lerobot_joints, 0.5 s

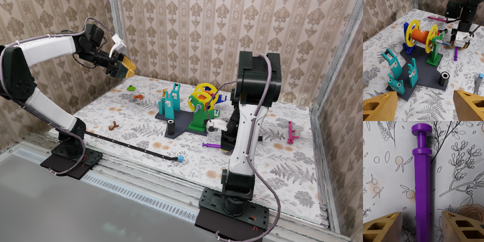R joints 10 98 53 -45 -16 -92, 259 -215 19, -6 26 -96, 98 20 -1, 39. L joints 2 61 58 -45 55 41, 260 180 276, 42 -80 -43, -88 -48 3, 58. Camera -405 -304 598, 76 31 -58, 38 -92 0
{"right_j1.pos": 9.6, "right_j2.pos": 98.2, "right_j3.pos": 53.2, "right_j4.pos": -45.4, "right_j5.pos": -16.0, "right_j6.pos": -92.1, "right_grip.pos": 42, "left_j1.pos": 1.5, "left_j2.pos": 61.0, "left_j3.pos": 58.3, "left_j4.pos": -45.4, "left_j5.pos": 54.9, "left_j6.pos": 40.7, "left_grip.pos": 62}

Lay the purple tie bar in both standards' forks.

{"right_j1.pos": 9.8, "right_j2.pos": 98.4, "right_j3.pos": 52.5, "right_j4.pos": -43.7, "right_j5.pos": -15.7, "right_j6.pos": -91.8, "right_grip.pos": 42, "left_j1.pos": 1.5, "left_j2.pos": 61.0, "left_j3.pos": 58.3, "left_j4.pos": -45.4, "left_j5.pos": 54.9, "left_j6.pos": 40.7, "left_grip.pos": 61}
